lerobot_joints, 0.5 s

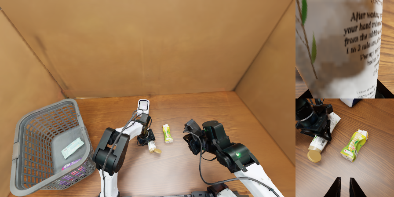R joints 19 50 53 -52 -12 -11, 232 -134 245, 57 40 -72, 58 -82 0, 11. L joints -25 114 69 -36 17 -43, 323 39 23, 3 -33 -94, 27 -91 33, 49. Camera -40 59 851, 67 -2 -74, -5 -100 -2
{"right_j1.pos": 18.9, "right_j2.pos": 49.9, "right_j3.pos": 53.3, "right_j4.pos": -51.9, "right_j5.pos": -11.9, "right_j6.pos": -11.0, "right_grip.pos": 11, "left_j1.pos": -24.9, "left_j2.pos": 113.6, "left_j3.pos": 68.8, "left_j4.pos": -35.5, "left_j5.pos": 16.6, "left_j6.pos": -43.1, "left_grip.pos": 48}

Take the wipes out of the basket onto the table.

{"right_j1.pos": 18.9, "right_j2.pos": 49.9, "right_j3.pos": 53.3, "right_j4.pos": -51.9, "right_j5.pos": -11.9, "right_j6.pos": -11.0, "right_grip.pos": 10, "left_j1.pos": -24.8, "left_j2.pos": 110.0, "left_j3.pos": 72.1, "left_j4.pos": -41.9, "left_j5.pos": 16.9, "left_j6.pos": -43.1, "left_grip.pos": 59}
